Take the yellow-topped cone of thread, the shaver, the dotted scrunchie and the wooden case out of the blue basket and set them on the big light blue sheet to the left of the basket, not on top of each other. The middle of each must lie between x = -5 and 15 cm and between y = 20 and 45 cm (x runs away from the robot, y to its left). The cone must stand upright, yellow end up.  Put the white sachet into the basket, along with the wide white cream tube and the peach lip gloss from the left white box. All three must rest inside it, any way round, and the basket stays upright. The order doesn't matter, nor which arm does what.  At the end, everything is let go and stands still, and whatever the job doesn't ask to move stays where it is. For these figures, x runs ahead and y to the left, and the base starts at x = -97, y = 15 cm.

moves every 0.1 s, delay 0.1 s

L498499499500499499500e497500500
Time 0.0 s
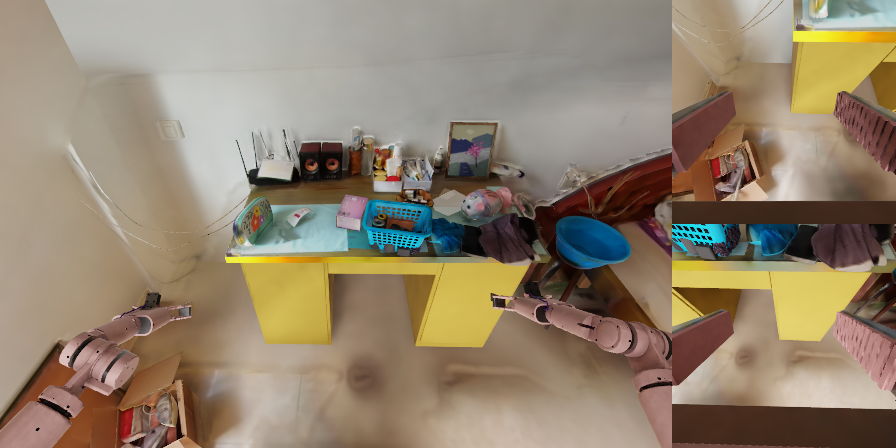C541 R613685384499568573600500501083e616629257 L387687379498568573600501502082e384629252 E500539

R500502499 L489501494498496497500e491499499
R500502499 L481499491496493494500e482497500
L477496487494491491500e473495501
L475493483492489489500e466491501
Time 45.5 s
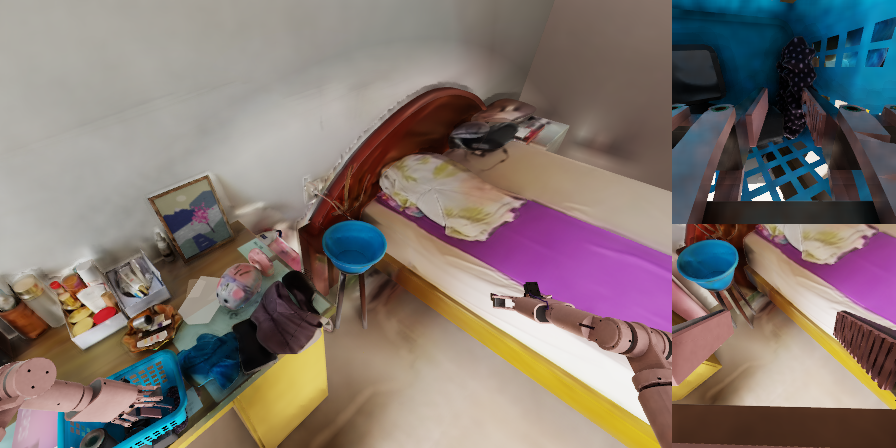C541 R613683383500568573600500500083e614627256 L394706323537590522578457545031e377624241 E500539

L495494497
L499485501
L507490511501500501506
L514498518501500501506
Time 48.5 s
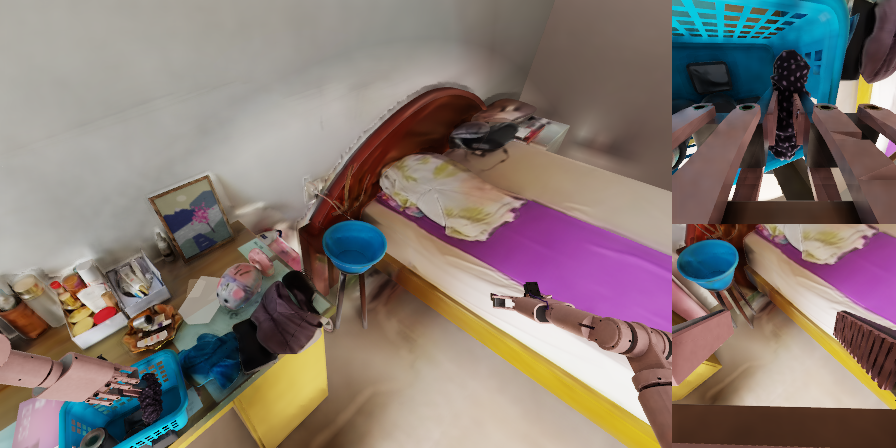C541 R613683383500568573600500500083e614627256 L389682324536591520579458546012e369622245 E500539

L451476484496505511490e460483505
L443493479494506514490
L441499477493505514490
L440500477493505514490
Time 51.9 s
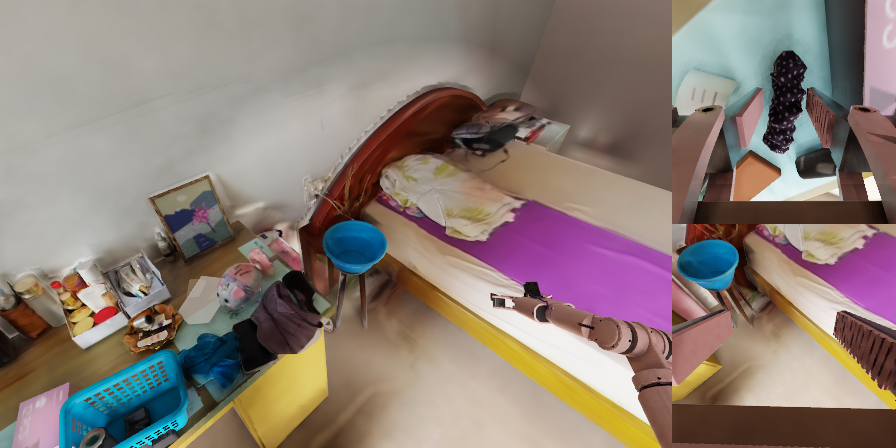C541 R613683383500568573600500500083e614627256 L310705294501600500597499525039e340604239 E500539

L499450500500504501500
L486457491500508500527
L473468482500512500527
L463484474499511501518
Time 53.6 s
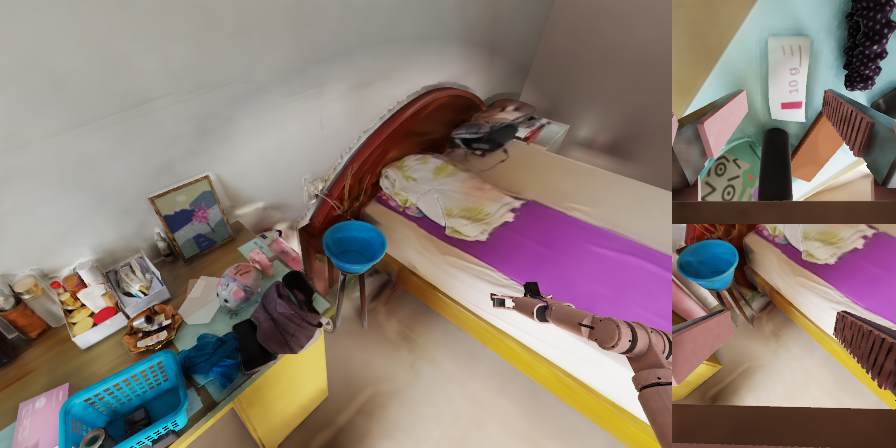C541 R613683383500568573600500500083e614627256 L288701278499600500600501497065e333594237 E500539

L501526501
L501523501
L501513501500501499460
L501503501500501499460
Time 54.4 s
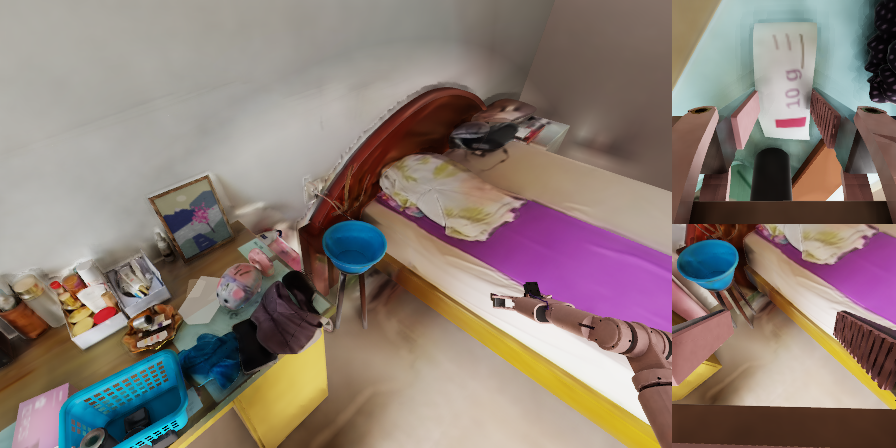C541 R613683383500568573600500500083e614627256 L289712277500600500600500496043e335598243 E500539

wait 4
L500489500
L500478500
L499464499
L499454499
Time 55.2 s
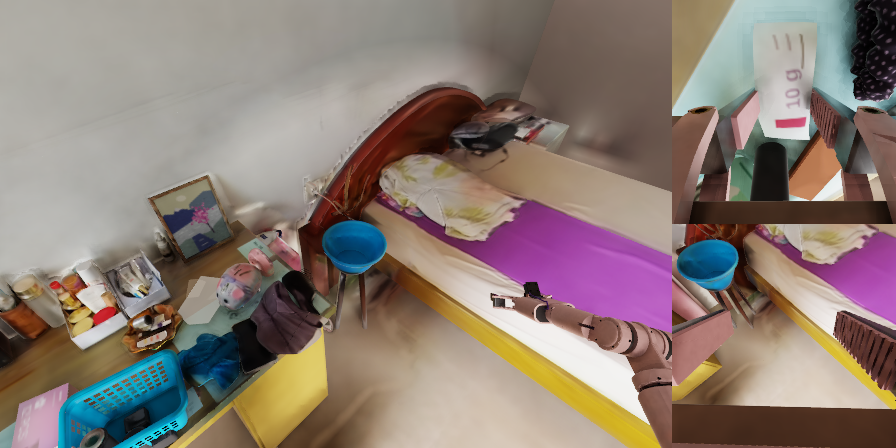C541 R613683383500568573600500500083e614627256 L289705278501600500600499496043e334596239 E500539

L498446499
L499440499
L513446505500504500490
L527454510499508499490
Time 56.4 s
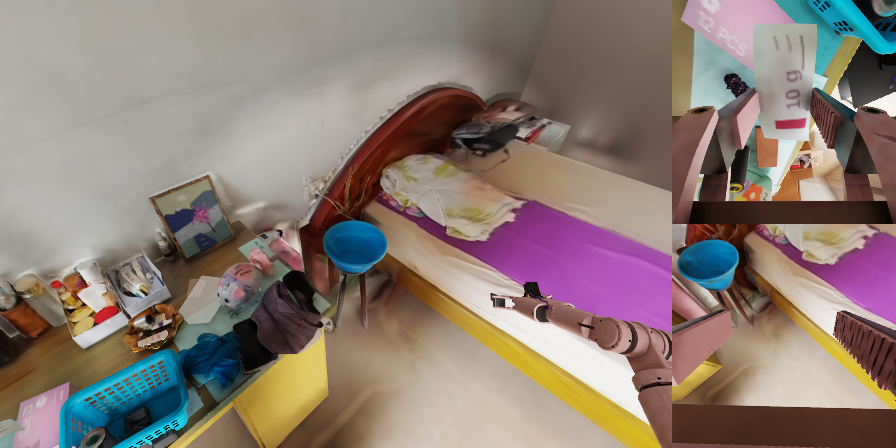C541 R613683383500568573600500500083e614627256 L334672294507599493590490457044e328587237 E500539

L557498523499516496490
L557498523498516497490
L557498524498516497490
L557498525499516497490
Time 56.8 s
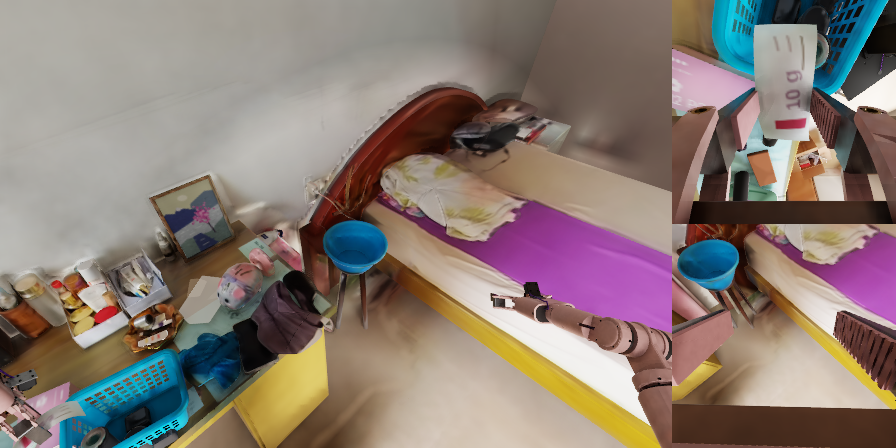C541 R613683383500568573600500500083e614627256 L359672303510599488577484438043e327589254 E500539

L557498525499516497490
L556498524499515496490
L551505522499514497490
L546513520499512497490
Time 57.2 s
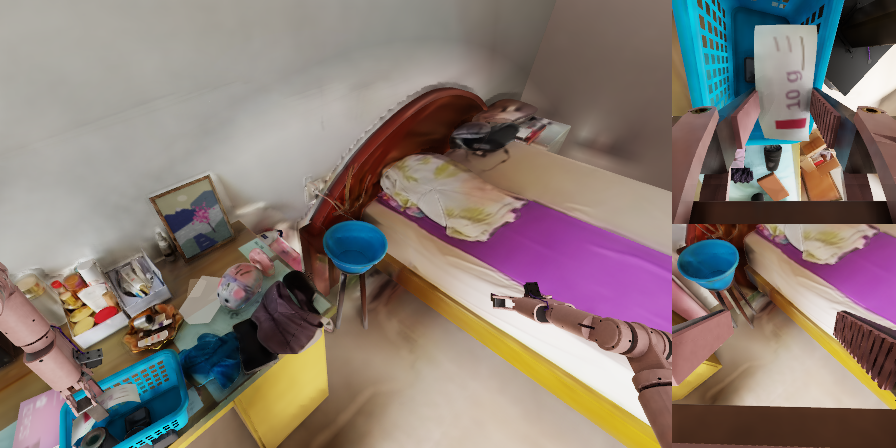C541 R613683383500568573600500500083e614627256 L382672313511598483560480423043e332593276 E500539

L529527512500507498490
L512538505
L501542497e508512495
L496541496e505509494
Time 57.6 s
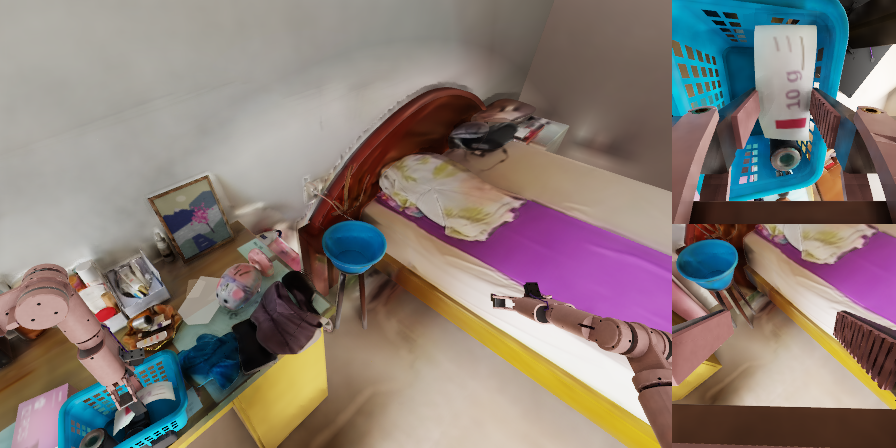C541 R613683383500568573600500500083e614627256 L392684318511598483553479418043e341600283 E500539

L494533496
L496525496
L498520497
L500517498
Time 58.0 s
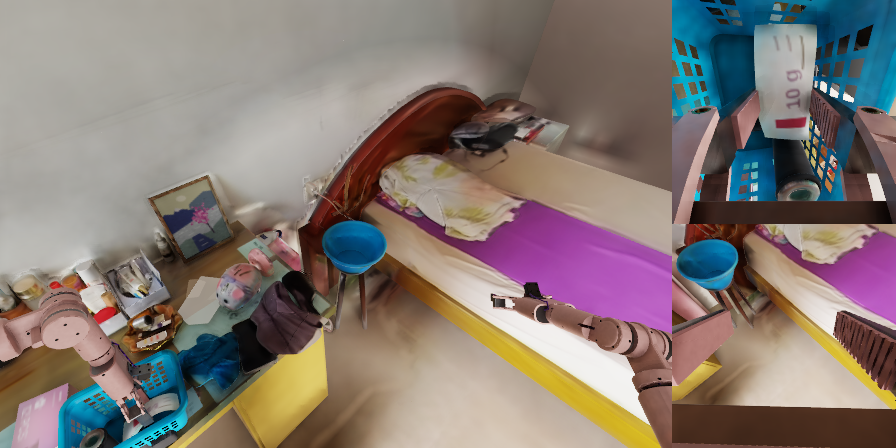C541 R613683383500568573600500500083e614627256 L390697317511598482553479418043e342603281 E500539

L500509499499501500514
L500502500499501500514
L501500500500500500513
hold
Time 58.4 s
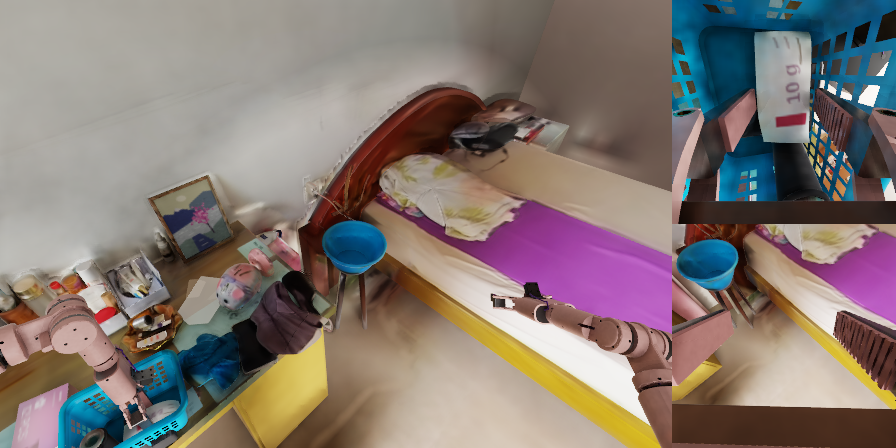C541 R613683383500568573600500500083e614627256 L390701316511598481553478418054e344604281 E500539

hold
hold
hold
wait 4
L498486503
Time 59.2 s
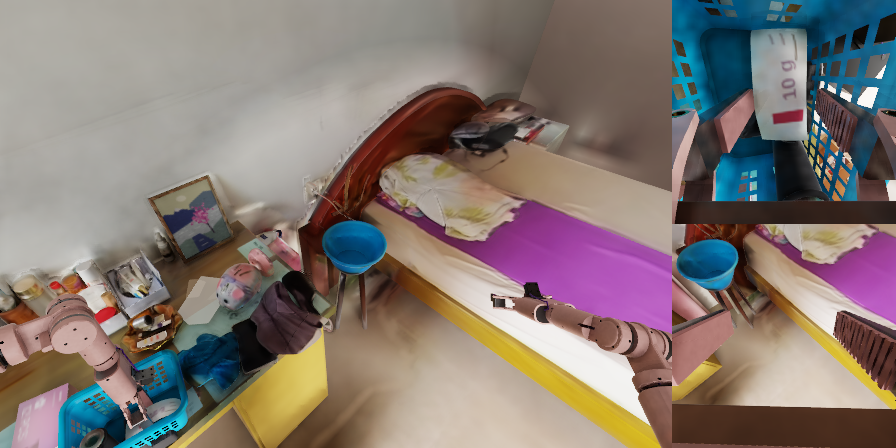C541 R613683383500568573600500500083e614627256 L390701316511598482553478418055e343604281 E500539

L496472506
L493460510
L493451511
L483459523506491500526
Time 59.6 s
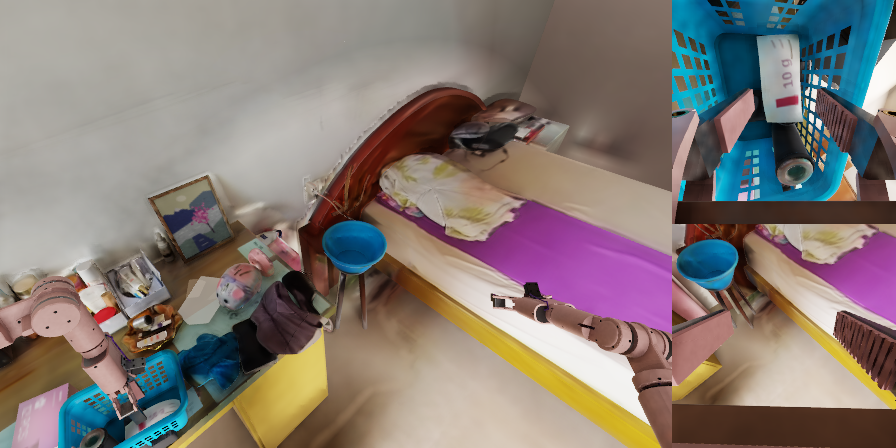C541 R613683383500568573600500500083e614627256 L388688318511597480552477418055e340599282 E500539

L472471534511482501526
L465485537512477501517
L462495540514474501500
L461499539514473502500
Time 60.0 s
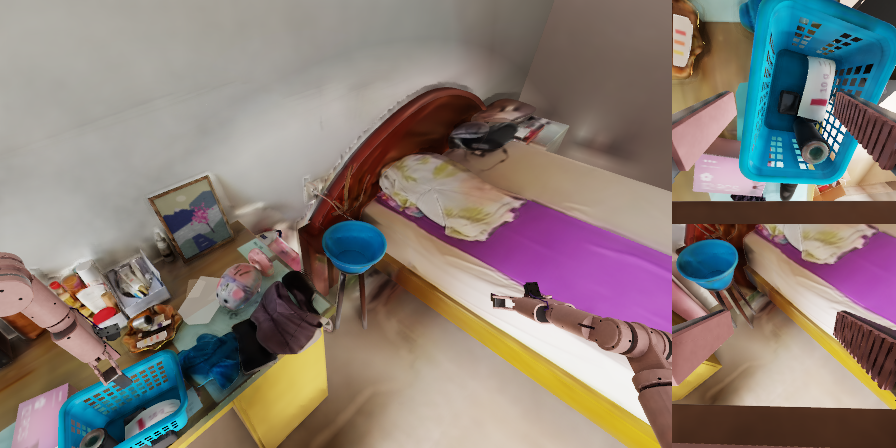C541 R613683383500568573600500500083e614627256 L377677333514599500574490433081e333594277 E500539

L461499538514473501500
L461499539514473501500
L462498538514474501500
L462498539515473501500
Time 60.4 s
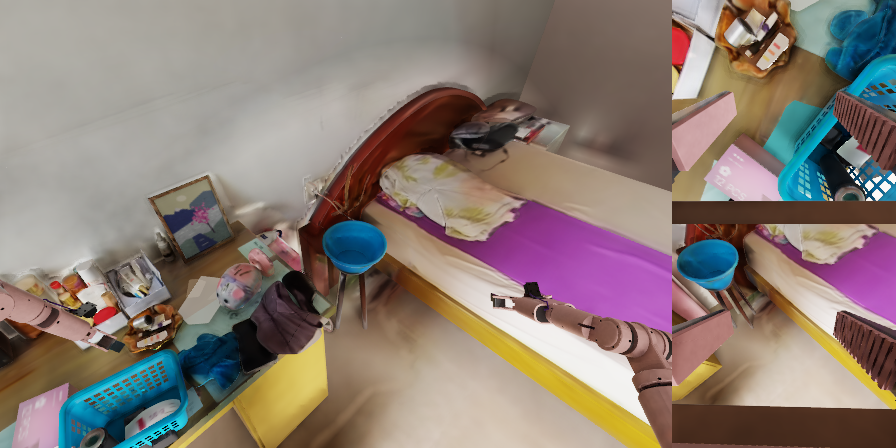C541 R613683383500568573600500500083e614627256 L360676351506596526595503468081e334598268 E500539

L462498539514473501500
L462498539514473501500
L463498540515473501500
L463498540515473501500
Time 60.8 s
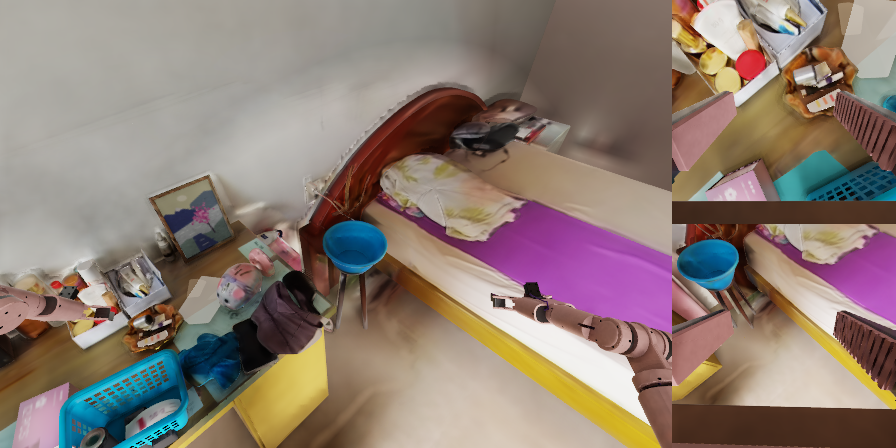C541 R613683383500568573600500500083e614627256 L343675368489588546599507510081e342607266 E500539

L464498540514474501500e528516518
L467502538513477501500e525511523
L470506536511481501500
L477513530506488500500
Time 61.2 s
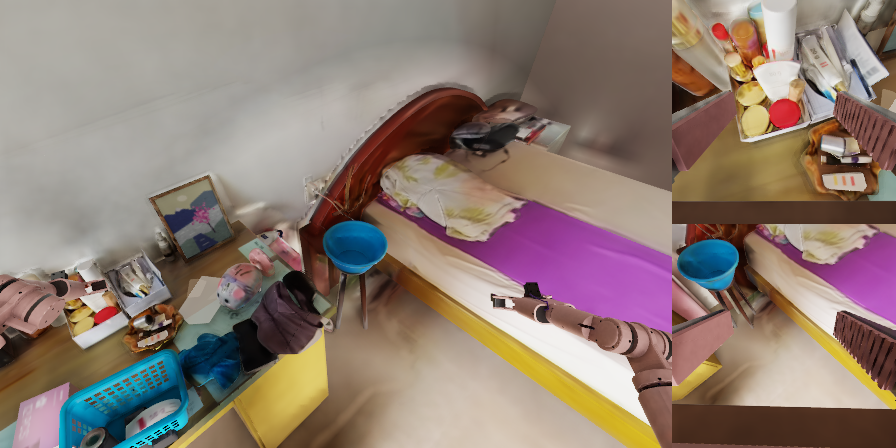C541 R613683383500568573600500500083e614627256 L327675385468577555588502547081e353613273 E500539

L482518525503493500500
L487517519502497500500
L491516516
L495509508
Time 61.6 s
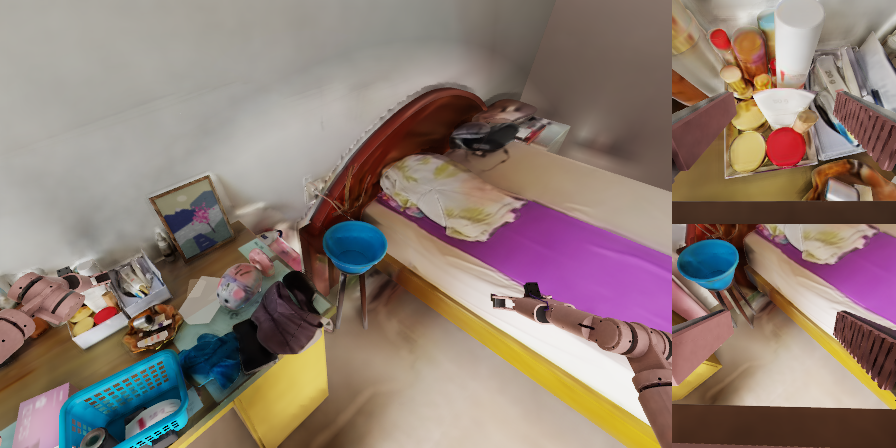C541 R613683383500568573600500500083e614627256 L319683394463574556583499555081e359613283 E500539

L499501502
hold
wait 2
L498502502
L497504503500501500500
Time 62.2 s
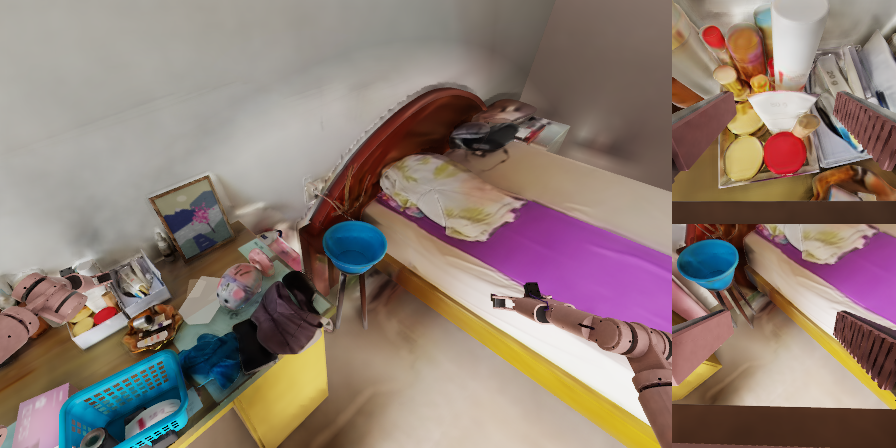C541 R613683383500568573600500500083e614627256 L319684396463574556583499555081e359612285 E500539

L496505504
L495507505
L496507507
L496507507
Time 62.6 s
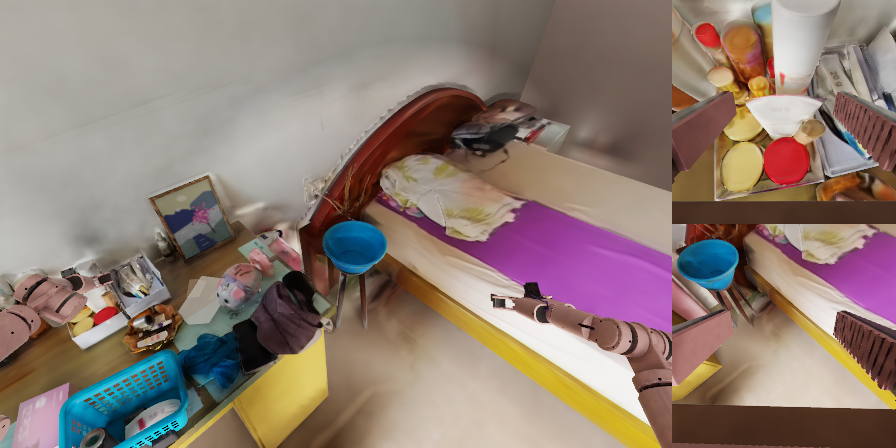C541 R613683383500568573600500500083e614627256 L317687398464574556584499555081e359610288 E500539

L496507506
L496507506
L498504504500500500460
L500500502500500500460
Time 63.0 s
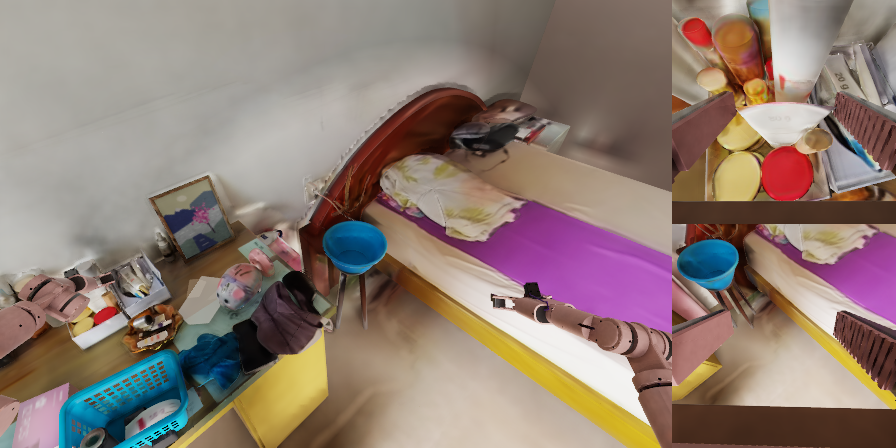C541 R613683383500568573600500500083e614627256 L315690400464574556584499555076e361608292 E500539

L500500500500500500460
L500500500500500500460
L500500499500500500460
L500500499500500500460
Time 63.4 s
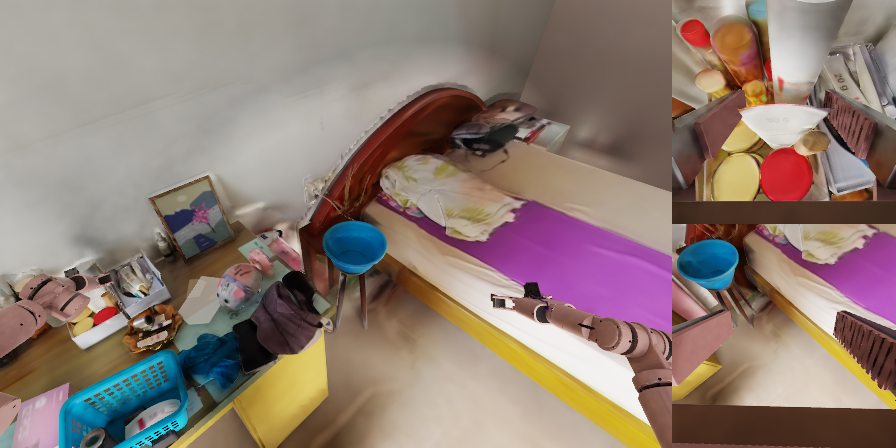C541 R613683383500568573600500500083e614627256 L315690400464574556584499555067e361608292 E500539

hold
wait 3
L500495500
L500489500
L499487500
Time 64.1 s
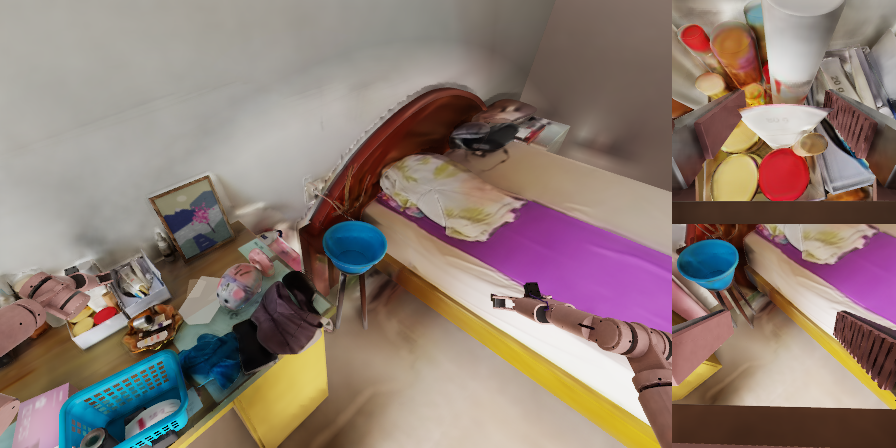C541 R613683383500568573600500500083e614627256 L316688401464574557584499554067e360608292 E500539

L499487500
L500480500
L500474500
L499469500
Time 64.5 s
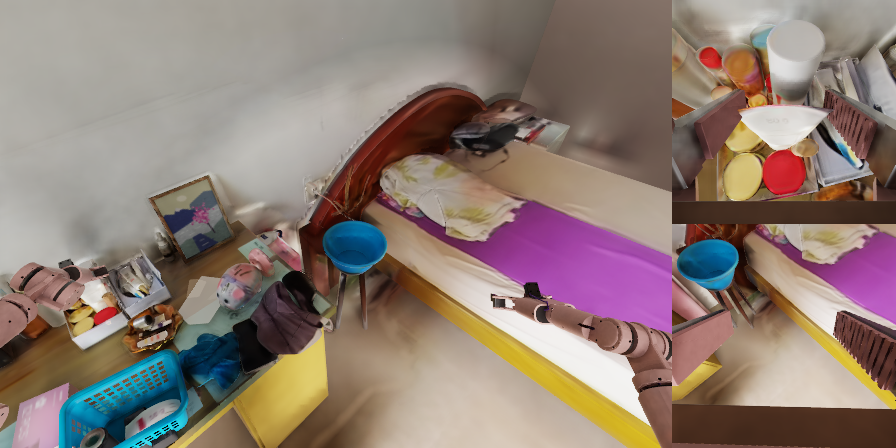C541 R613683383500568573600500500083e614627256 L316681401464574556584499554067e357608290 E500539

L499466500
L500458501
L501451500
L514458487499500499490
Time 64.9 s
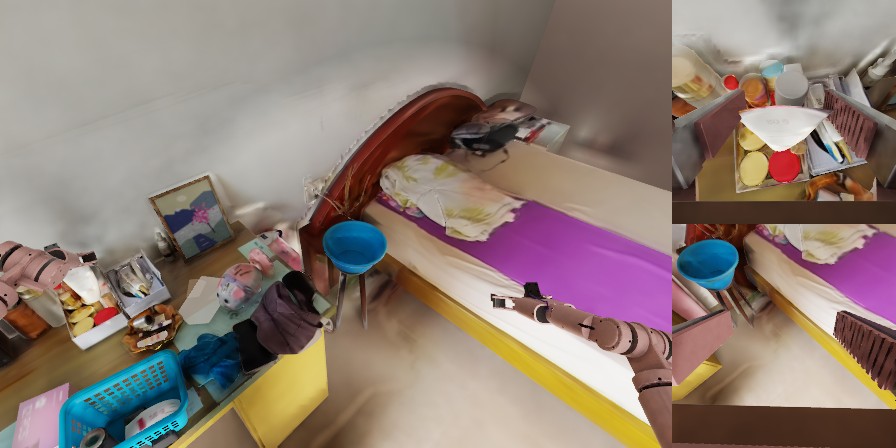C541 R613683383500568573600500500083e614627256 L316665400464574556584499555067e353607288 E500539

L528469474498499498490e494503487
L538486465497498498490
L544498459496498498490
L547502457496498497490
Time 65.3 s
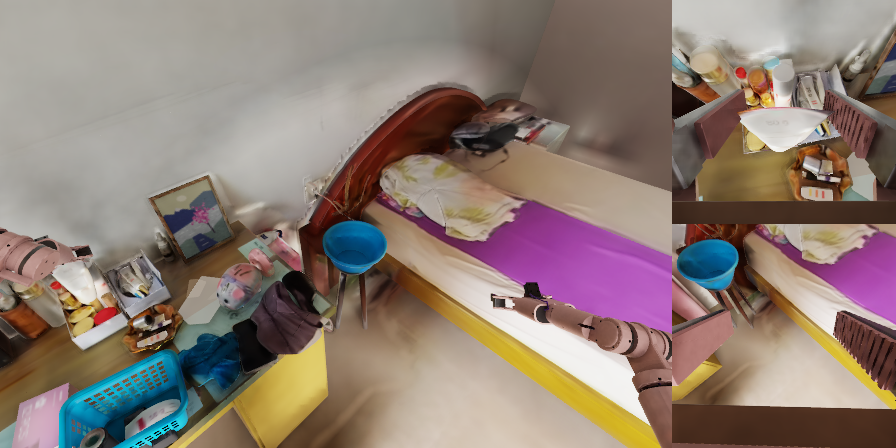C541 R613683383500568573600500500083e614627256 L328654388464577552582500557067e352609283 E500539

L546501457496498497490
L547501457496498497490
L547502458496498497490
L546502459496498496490e517512489
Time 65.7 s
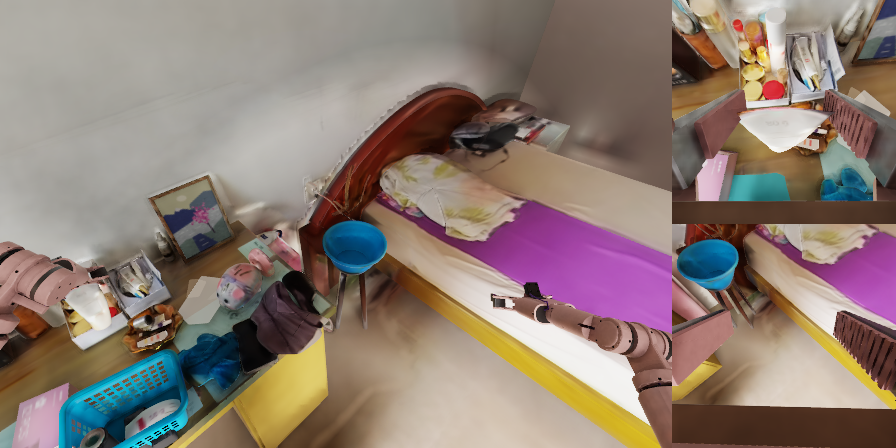C541 R613683383500568573600500500083e614627256 L348654369465582546580500560067e360616276 E500539

L547501457496498496490e519512489
L547501457496499497490
L548501458497499497490
L548502458497498497490
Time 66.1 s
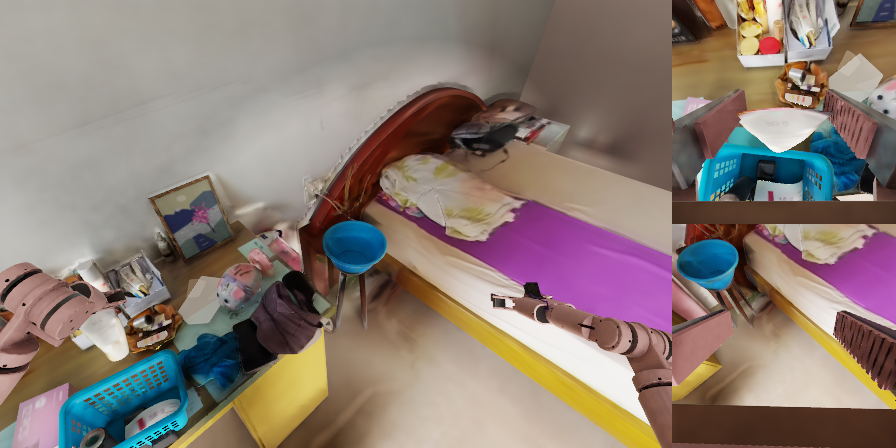C541 R613683383500568573600500500083e614627256 L367654351468586540578500563067e370622272 E500539

L547504458497498497490
L532520474504503499490
L517536489511507503490
L504546490512507505490
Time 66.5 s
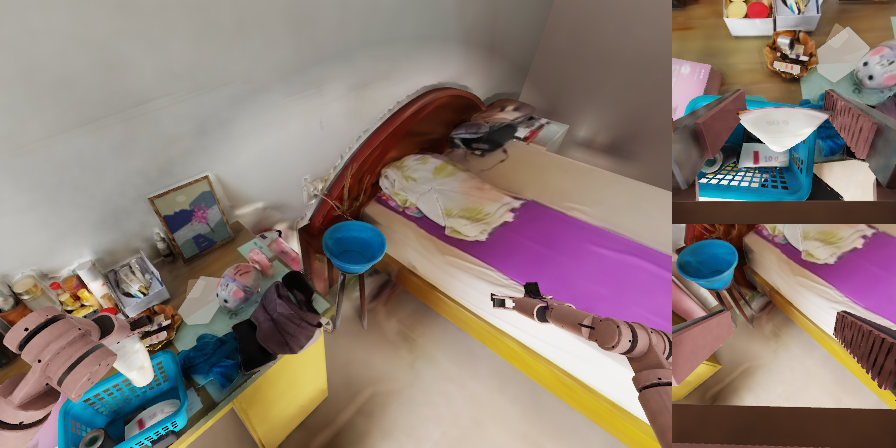C541 R613683383500568573600500500083e614627256 L383660339470584545579495562067e377626260 E500539

L499548494513507503490
L497544492509504501490
L499539490505503500490
L500528494503502500490
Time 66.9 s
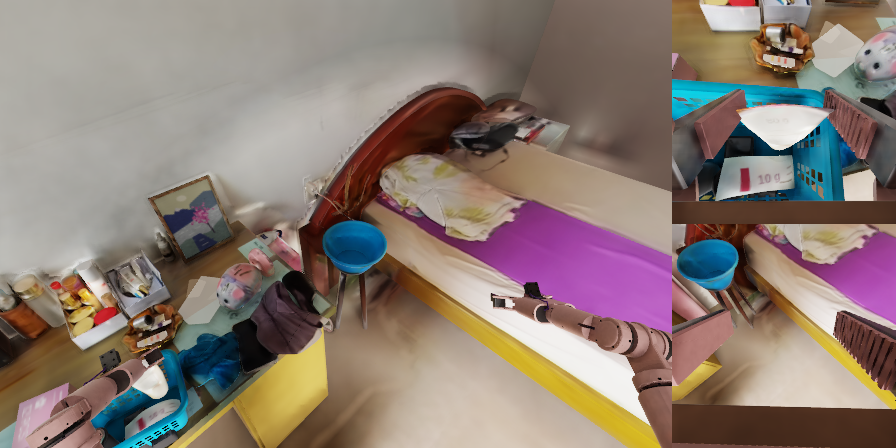C541 R613683383500568573600500500083e614627256 L385678337473575560583487554067e367622237 E500539

L498522495
L500518497
L501516498
L500509499500500500515
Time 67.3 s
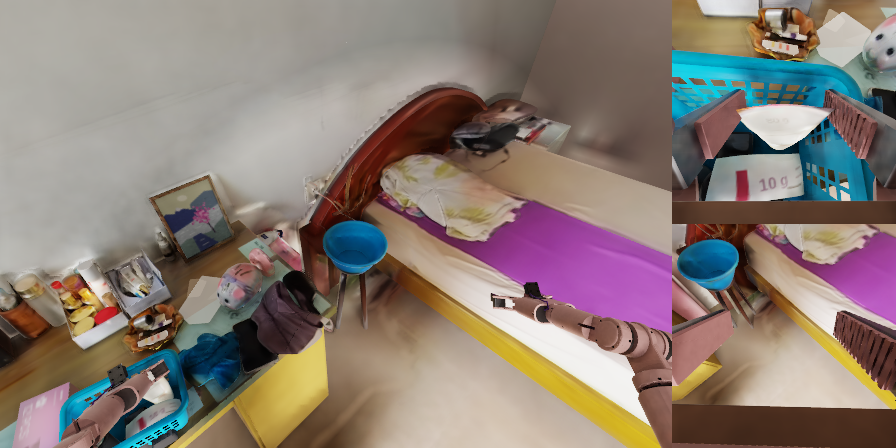C541 R613683383500568573600500500083e614627256 L385688335473574562584486553067e365621234 E500539

L499502499500500500515
L500500500500500500514
L500500500500500500505
hold
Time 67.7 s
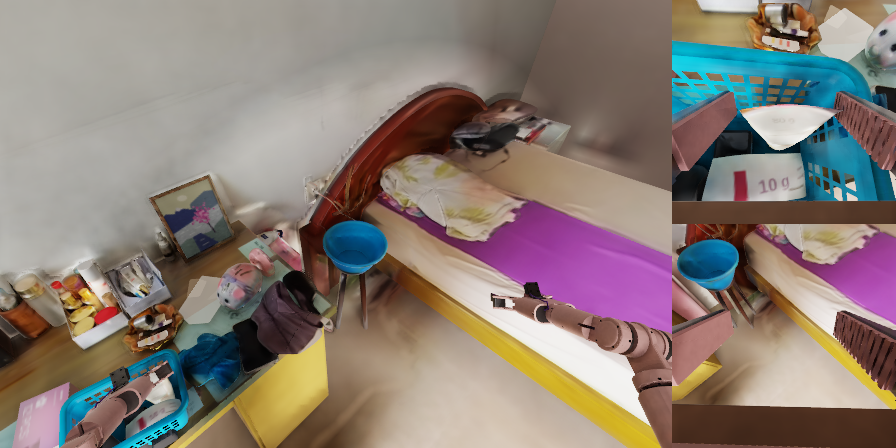C541 R613683383500568573600500500083e614627256 L385689335473574562584486553080e365621234 E500539

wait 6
L503491493
L506482485
L507475486
L505469489
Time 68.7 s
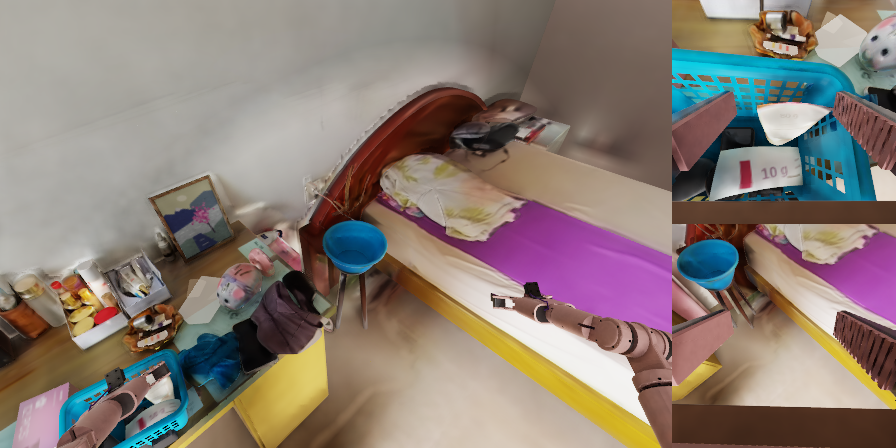C541 R613683383500568573600500500083e614627256 L386683332473573562584486553080e365620232 E500539

L488474510498499500462
L472483529497499501462
L464493542498500501471
L457503547498500502490
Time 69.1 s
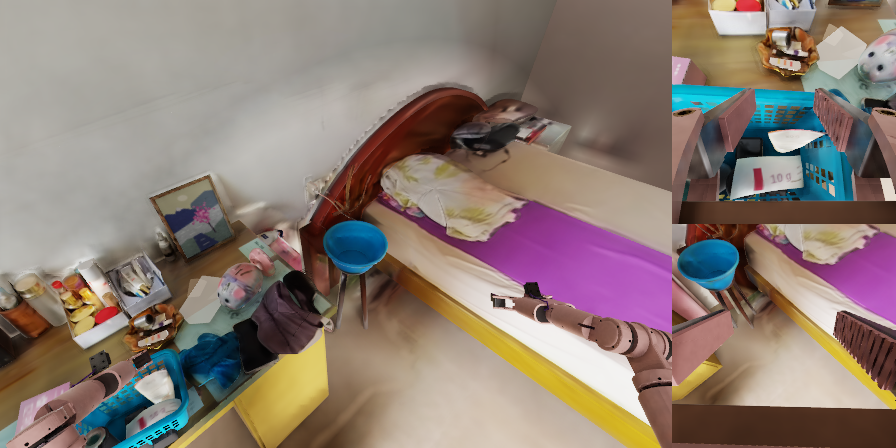C541 R613683383500568573600500500083e614627256 L379675337472576559584489554047e363620237 E500539

L455505548498500502500
L454506549498500502500
L454505549499500502500
L454506549498500502500
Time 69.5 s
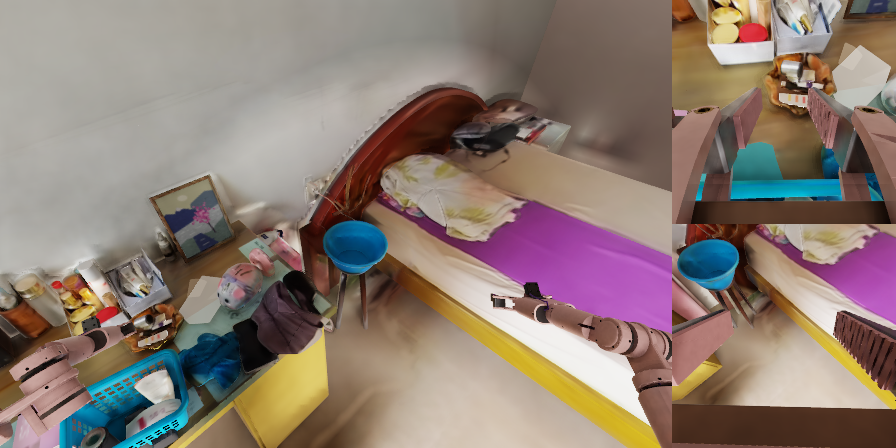C541 R613683383500568573600500500083e614627256 L361679357471577556584493553042e352616255 E500539

L454506549498500502500e481480544
L454505549498500502500
L456504546498499503500
L460504544
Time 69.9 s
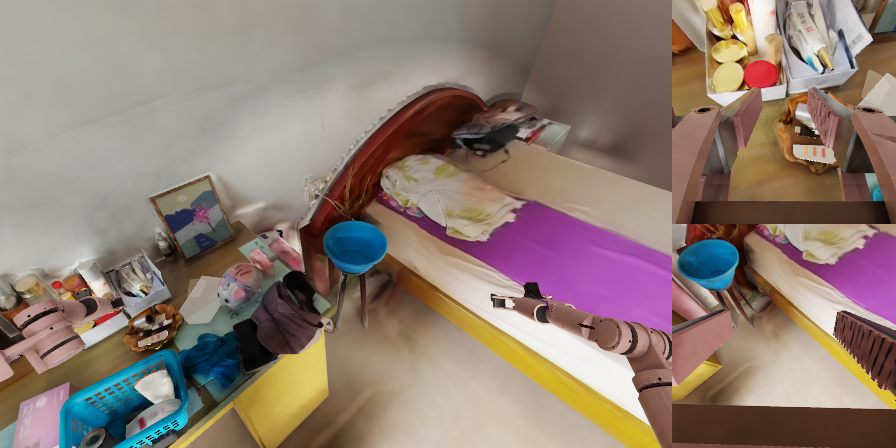C541 R613683383500568573600500500083e614627256 L342683377469579553584497554042e345609272 E500539

L470503533499500501500
L480501522
L490500512
L498499503
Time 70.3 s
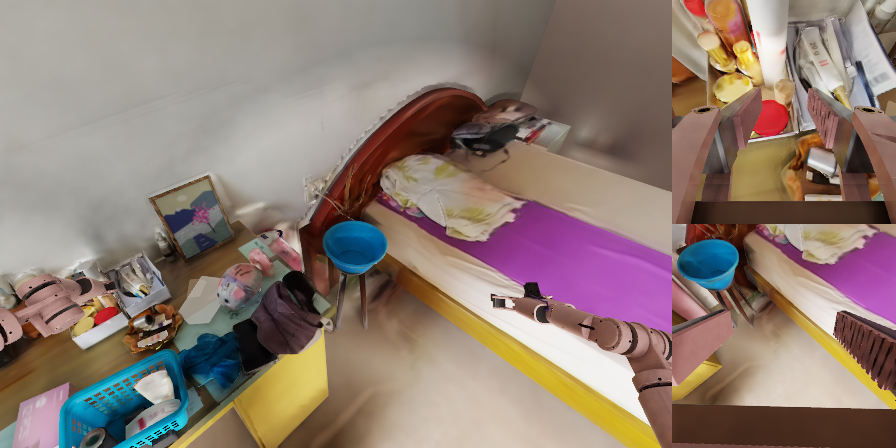C541 R613683383500568573600500500083e614627256 L330684390467579552584499554042e345604283 E500539

hold
hold
L498508503
L497516507499500501500
L497516509
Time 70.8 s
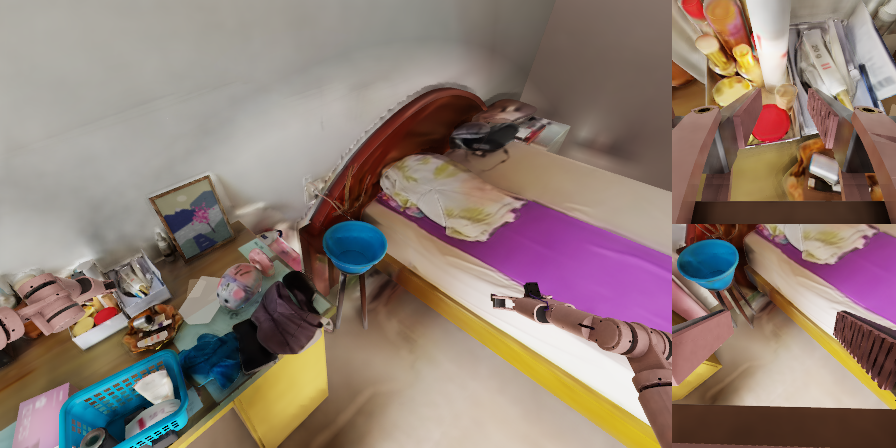C541 R613683383500568573600500500083e614627256 L329686391467579552584500554042e346604285 E500539

L497514510
L495514509
L495513508
L496511508
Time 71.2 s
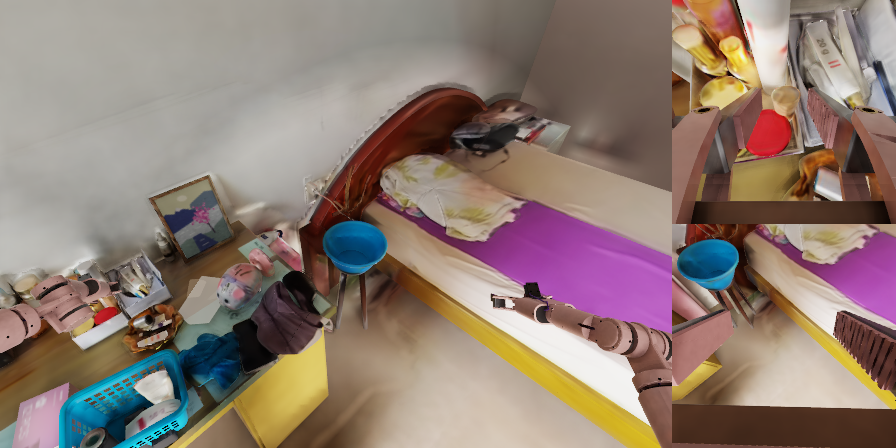C541 R613683383500568573600500500083e614627256 L327693395466579552584500554042e351604290 E500539

L496511508
L498506505500499500460
L500501501500499500460
L500500500500500500471
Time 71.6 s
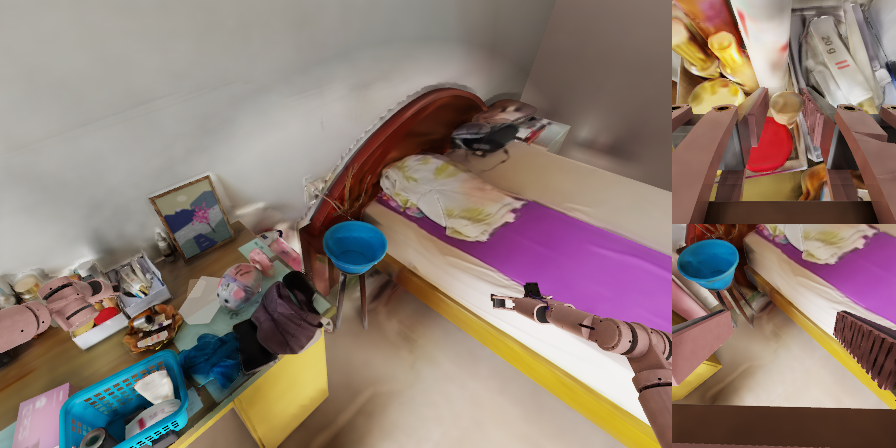C541 R613683383500568573600500500083e614627256 L325696397466579551584500555026e354604294 E500539

L499500500500500500477
L500500500500500500477
L500500500500500500477
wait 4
L500492500
L501484500
L500480500
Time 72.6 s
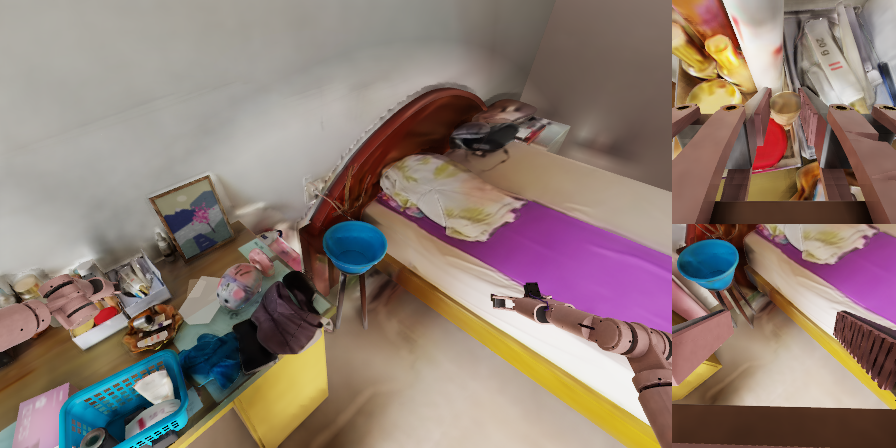C541 R613683383500568573600500500083e614627256 L327694398467579551584500554024e353604294 E500539

L499480500
L499469500
L500457500
L499450500
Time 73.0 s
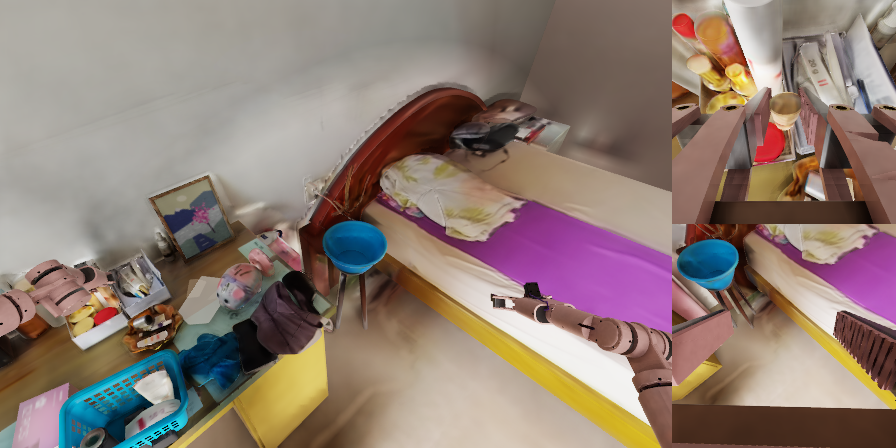C541 R613683383500568573600500500083e614627256 L327682398467579551584500555024e347600291 E500539

L499447500
L507455483499497499490
L515464467498494497490
L521484453497492496490
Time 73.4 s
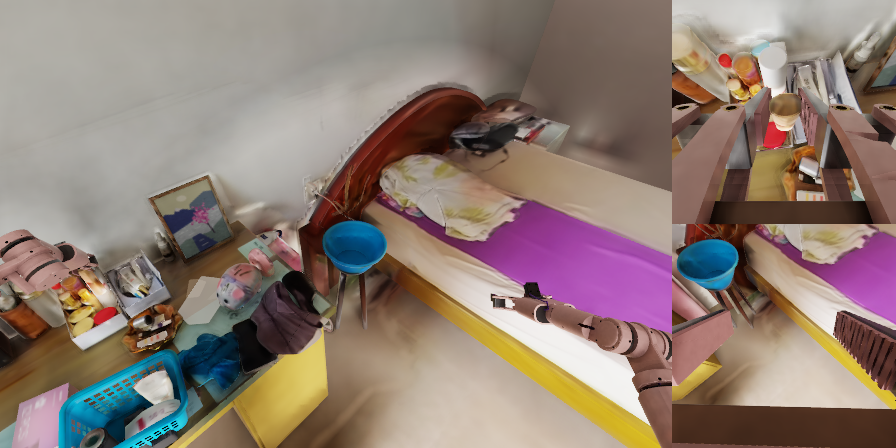C541 R613683383500568573600500500083e614627256 L329662392466580549582500557024e340595288 E500539

L524497445496490496490
L527503441496490495490
L527502442496490495490
L527503442496490495490
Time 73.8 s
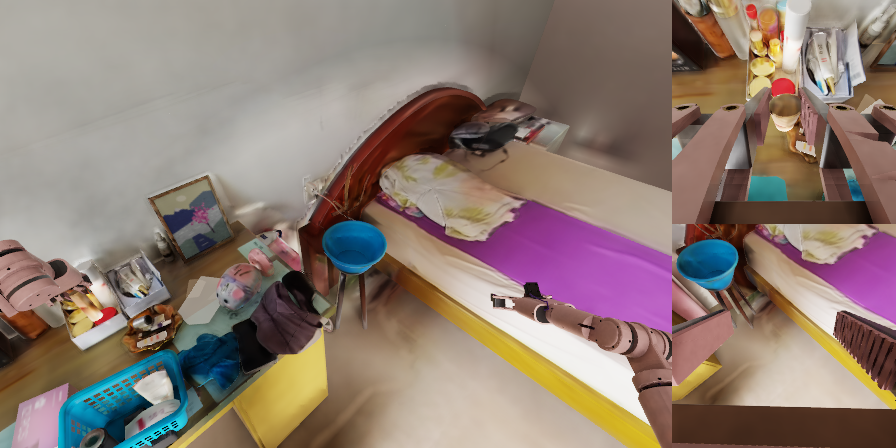C541 R613683383500568573600500500083e614627256 L339660369464585539572498569024e339600279 E500539

L528503443496490495490
L527503442495490495490e507514482
L528502442496491495490e509515482
L528502442496491495490
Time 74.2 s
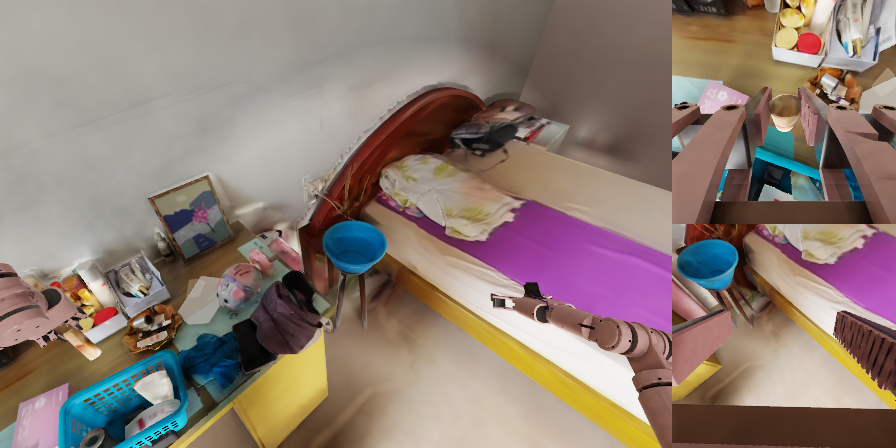C541 R613683383500568573600500500083e614627256 L350660344465589528560498580024e343607271 E500539

L528503441495490495490
L524515451497492498490
L520527461500493500490
L510539477501497503490
